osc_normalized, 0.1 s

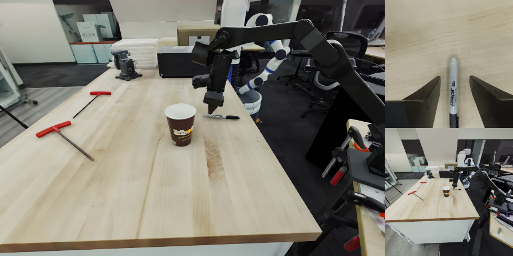R 509 37 36, 15 8 -99, 40 -92 -2, 36. Camera 255 547 334, 46 -69 -56, -84 -55 -1

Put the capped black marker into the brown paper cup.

[0.002, 0.000, -0.017, 0.000, 0.000, 0.000, 0.17]
